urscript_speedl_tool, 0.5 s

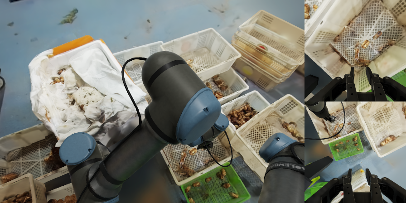R 466 679 80, 0 100 0, 100 0 8, 40. L 238 994 316, -13 99 -2, 94 12 -32, 35. Camera 1250, 0 85 52, 100 0 0

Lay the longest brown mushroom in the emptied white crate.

speedl(in_tool([0.000, 0.000, 0.000, 0.00, 0.00, 0.00]), a=5) # right
rq_move(139) # right
speedl(in_tool([0.011, -0.018, -0.132, -0.18, 0.09, 0.00]), a=5) # left
rq_move(154) # left
